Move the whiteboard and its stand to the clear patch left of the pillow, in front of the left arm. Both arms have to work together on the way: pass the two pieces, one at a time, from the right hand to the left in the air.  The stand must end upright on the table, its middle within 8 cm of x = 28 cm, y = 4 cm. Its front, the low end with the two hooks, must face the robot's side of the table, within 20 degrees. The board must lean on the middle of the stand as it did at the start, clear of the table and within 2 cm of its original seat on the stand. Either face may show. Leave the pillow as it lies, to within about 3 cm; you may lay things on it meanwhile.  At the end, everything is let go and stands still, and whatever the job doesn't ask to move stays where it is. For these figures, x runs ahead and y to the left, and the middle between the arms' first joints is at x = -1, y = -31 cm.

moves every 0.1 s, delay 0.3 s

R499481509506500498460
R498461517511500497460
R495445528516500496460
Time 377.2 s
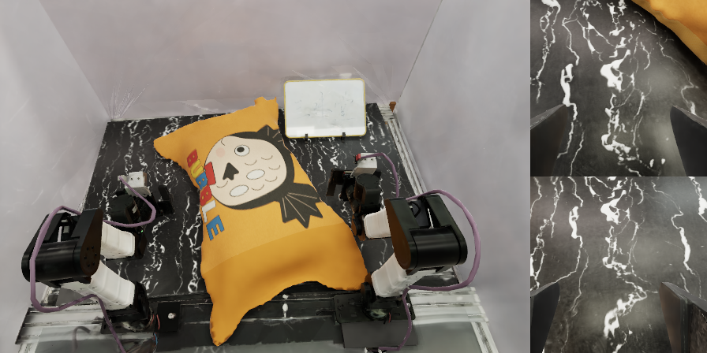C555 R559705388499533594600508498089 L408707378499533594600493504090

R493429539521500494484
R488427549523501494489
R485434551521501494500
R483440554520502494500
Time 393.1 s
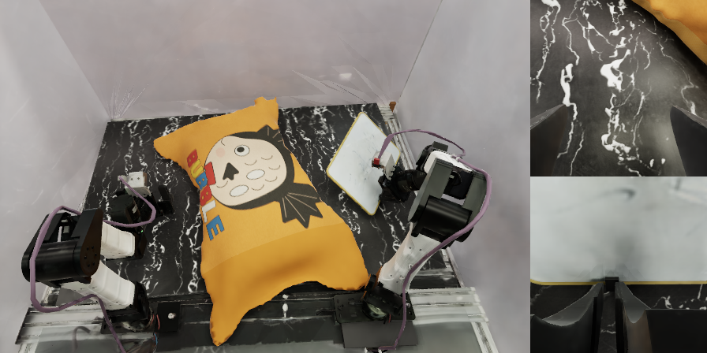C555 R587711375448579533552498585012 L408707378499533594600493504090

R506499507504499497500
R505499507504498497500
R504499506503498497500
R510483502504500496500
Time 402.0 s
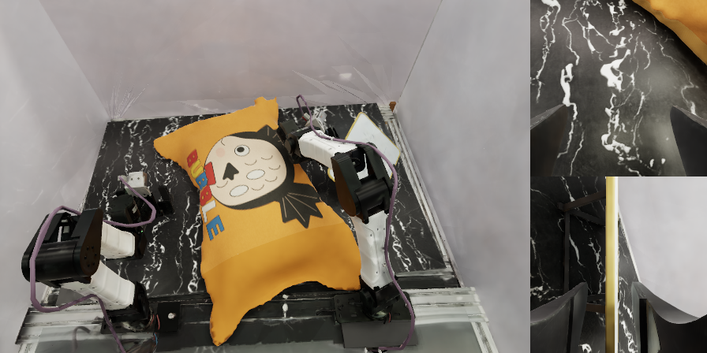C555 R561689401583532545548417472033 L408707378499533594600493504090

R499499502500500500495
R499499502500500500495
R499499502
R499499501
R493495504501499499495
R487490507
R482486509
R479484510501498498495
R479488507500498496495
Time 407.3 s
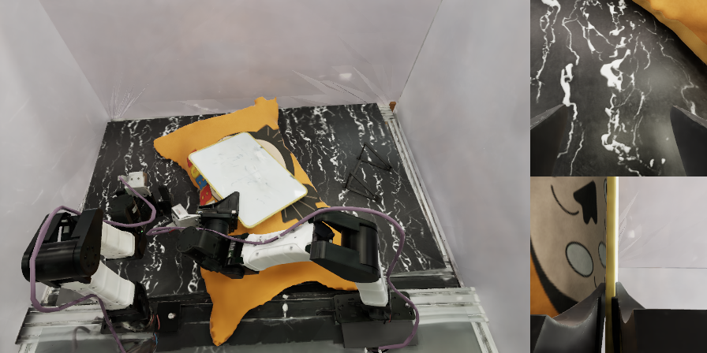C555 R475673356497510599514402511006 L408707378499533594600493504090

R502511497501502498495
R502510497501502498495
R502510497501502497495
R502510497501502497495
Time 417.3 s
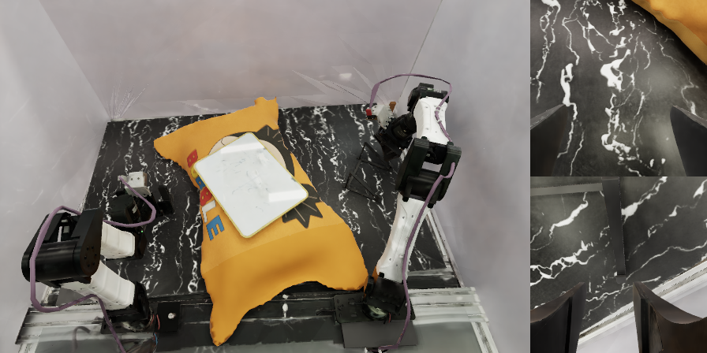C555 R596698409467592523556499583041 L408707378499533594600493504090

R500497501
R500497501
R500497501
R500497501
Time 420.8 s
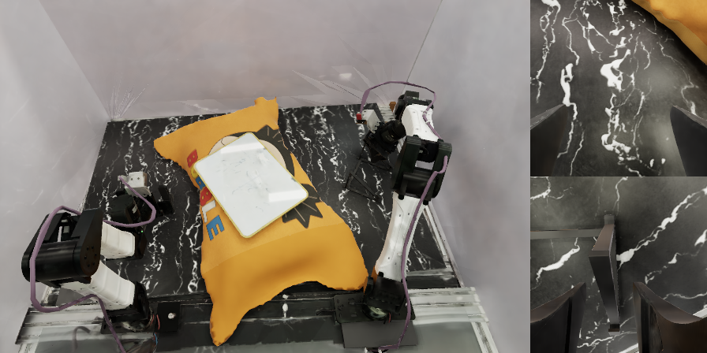C555 R589709415461589525554499584041 L408707378499533594600493504090

R501496501
R501496501
R501496501
R501496501
R501497501
R501496501
R501497501500500500460 L500500500500500500461
R500497501500500500460 L500500500500500500461
R501497501500500500470 L500500500500500500471
R500500499500500500491
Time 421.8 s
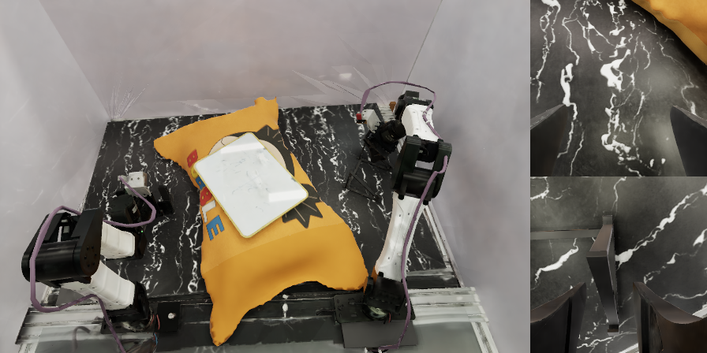C555 R589709415461589526554499584041 L408707378499533594600493504090

R500501498499500500491
R500501498499500500491
hold
R497484496500502501491 L502482500
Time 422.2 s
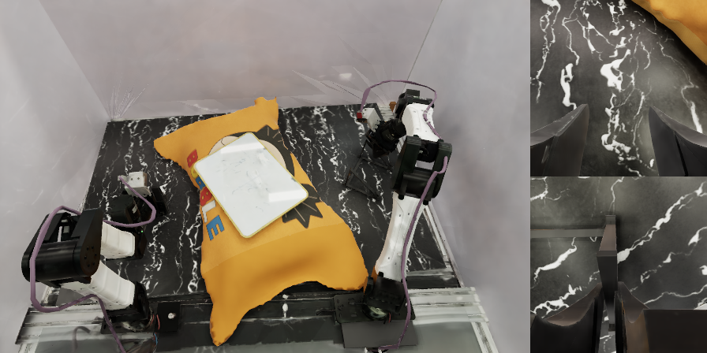C555 R589708415461588526554498584010 L408707378499533594600493504051

R494468494502504501491 L503464499498500501500
R489447489505510503491 L504447500
R485426486509516504491 L505438502498500501500
R478413484513520505491 L507451497492500501500
R481432491512516504491 L505486492486499500500
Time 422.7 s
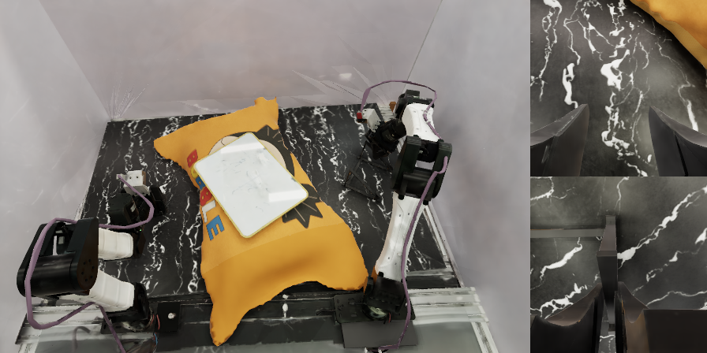C555 R589708414461589525554500584010 L408705377499534594600493504051

R478440494511517505491 L505489490485499500500
R470453495509518506491 L509484490486499501500
R461456490508521508491 L514466492489499501500
R451449490510522507491 L523451494494499501500
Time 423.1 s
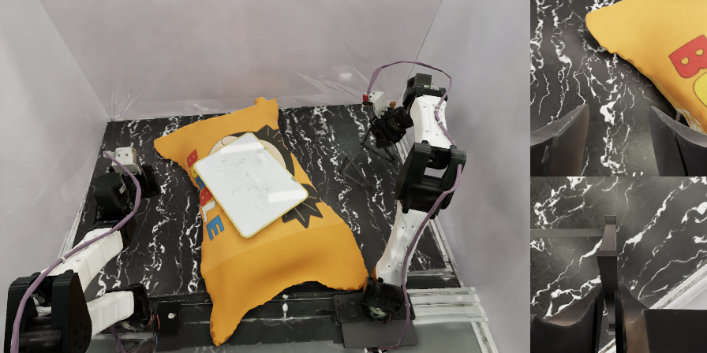C555 R584683409464584540567493574010 L409681380499528596600495503051

R448441495514523505491 L526453493494498501500
R454447499513522504491 L526469491492497501500
R462460501511522503491 L523480491491496501500
R470471503509521503491 L520485492492495501500
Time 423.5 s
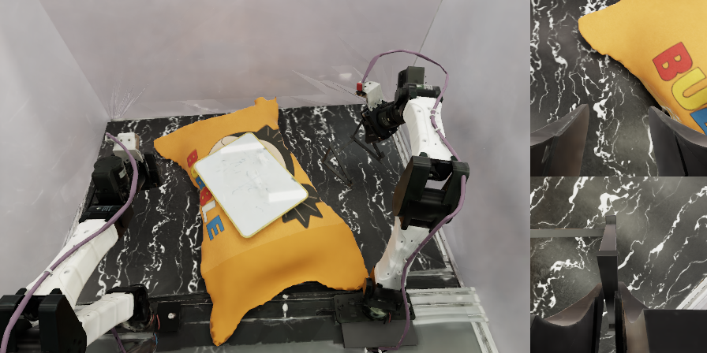C555 R570671404464580549577496563010 L415669380500534594600496501051

R485484505506518502491 L511493495493495500500
R483483504507517502491 L513492496494495500500
R480479504509517501491 L516491497495495500500
R472474502510518501491 L524485498496496500500
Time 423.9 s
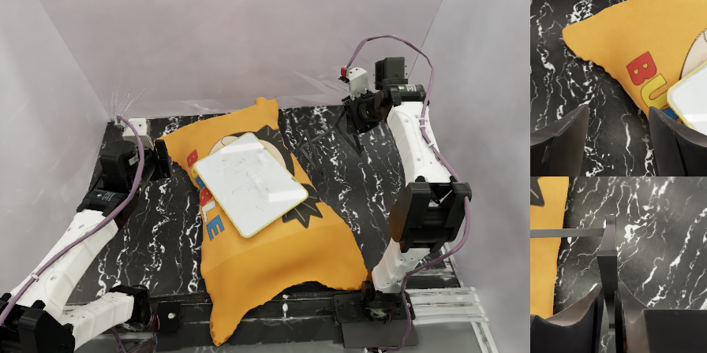C555 R554659401468574559585495552010 L425659379501537593600498500051

R478475503510514501491 L520487498497497500500
R478475504511515502491 L517487498497496500500
R479477505511517502491 L517488498497495501500
R473475504512518502491 L523485499497495501500
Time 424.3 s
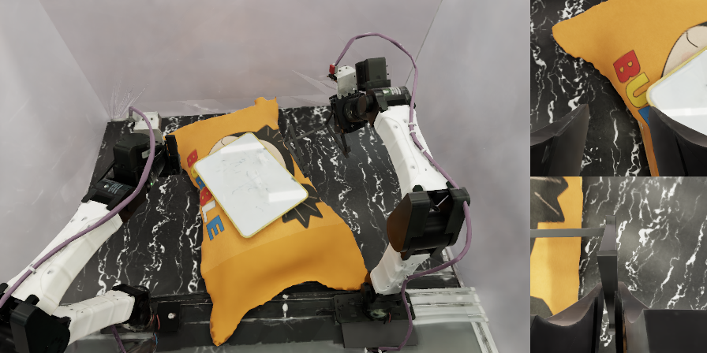C555 R545656398473573563590496543010 L433656379500541591600498500051

R476477504511514501491 L520488499497497500500
R476477504512515502491 L517488498497496500500
R478476506512517502491 L516488498497495501500
R472473506514518503491 L522484498497495501500
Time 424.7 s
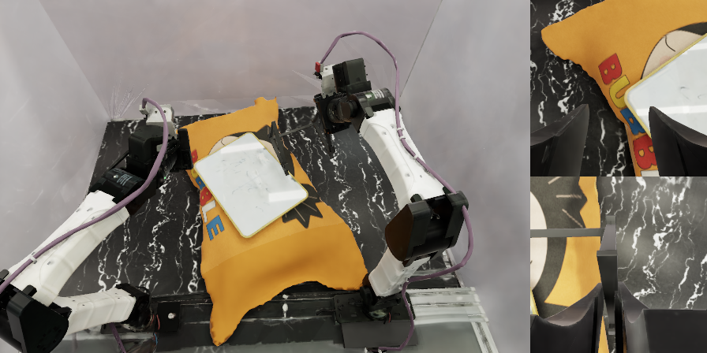C555 R534653396477571567593496536010 L441652379500542591600499500051

R477473507513515503491 L519488498498497501500
R475473509514515504491 L517490497497496501500
R475474511513517504491 L516490497497495502500
R471478510513518503491 L521486498497495502500
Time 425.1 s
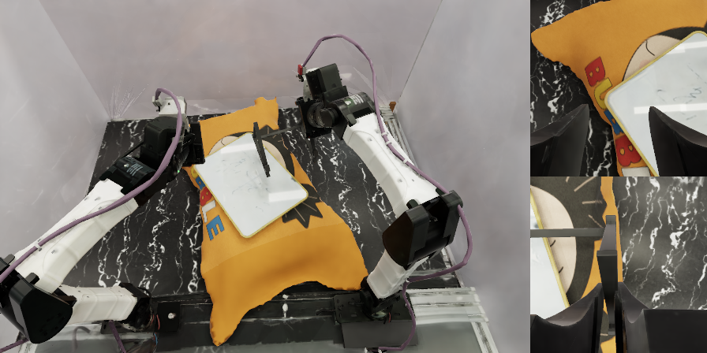C555 R523651392481569570595496530010 L449647379500543590600499500051

R474483510511515503491 L518489497498496501500
R480488509509515502491 L512492497497496501500
R488488510508515502491 L506494497497495502500
R490486511509515502491 L508492498498496502500
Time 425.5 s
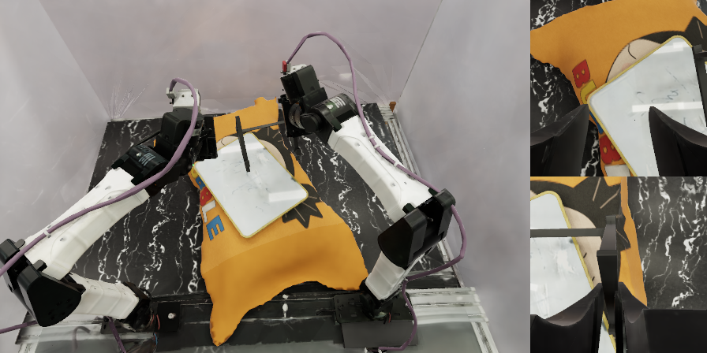C555 R515646391484564575597497523010 L455644380499544590600500501051

R489487509509512502491 L508494498499496502500
R490489508508511501491 L506497497498497502500
R494489510508510501491 L503497498498497502500
R496489511508510501491 L502496499499497501500
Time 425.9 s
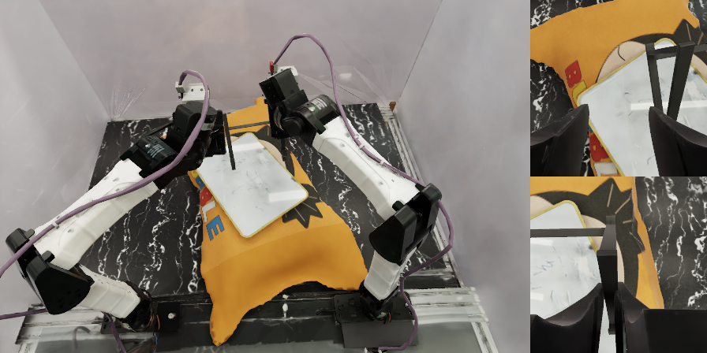C555 R506645390489562577599499516010 L461641380498546589600500502051

R496490510507510501491 L502496499499497501500
R496489509507509501491 L503496498499497501500
R494488509507509501491 L503495499499497501500
R498490509507508501491 L501497499499497502500
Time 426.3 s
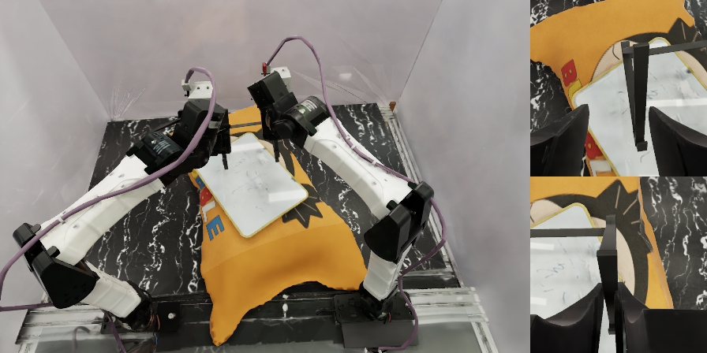C555 R502645389490561578599499513010 L464640380498547588600500502051

R501491510507508500491 L498499498499497502500
R504492511507507500491 L497500498500497502500
R504492511507507500491 L496499499
R503492511507506500491 L497499499
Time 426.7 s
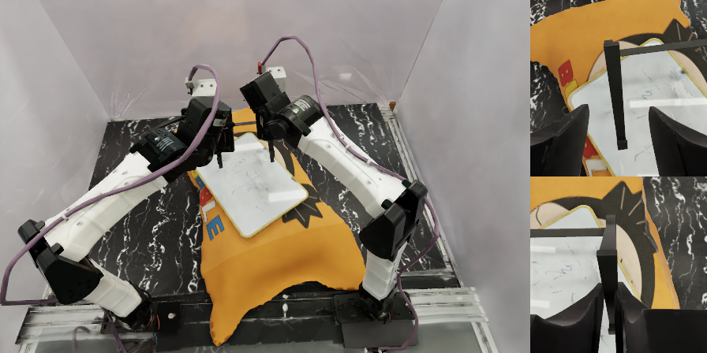C555 R499644388492561579599500511010 L466639380498547588600500502051

R503492511507506500491 L497499499
R503492510506505500491 L497499499
R501494509505504501491
R500495506503503501491
